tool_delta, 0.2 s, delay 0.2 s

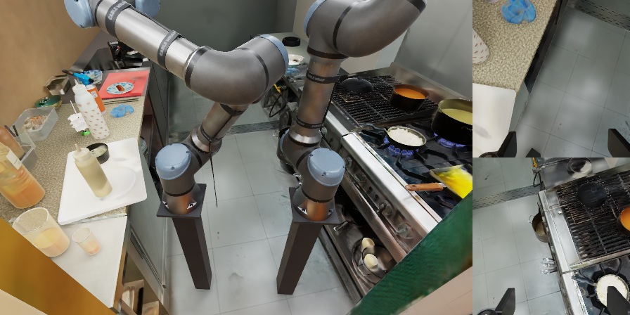R 531 30 913, 1 88 48, 100 3 -6, 88. L -376 342 905, -9 94 32, 83 -11 54, 88. Camera 728, 0 67 74, 100 1 0

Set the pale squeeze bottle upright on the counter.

L471346494519484419500
